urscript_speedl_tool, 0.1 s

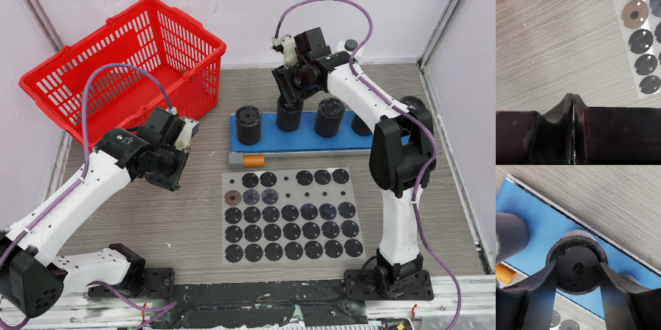R 101 798 670, -35 78 52, 83 0 55, 44. L -187 778 400, 14 91 38, 93 1 -36, 0. Camera 945, -2 87 50, 100 2 0

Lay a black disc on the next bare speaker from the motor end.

speedl(in_tool([-0.007, -0.004, 0.003, 0.00, 0.00, 0.00]), a=5) # right
rq_move(140) # right
speedl(in_tool([0.000, 0.000, 0.000, 0.00, 0.00, 0.00]), a=5) # left
rq_move(255) # left
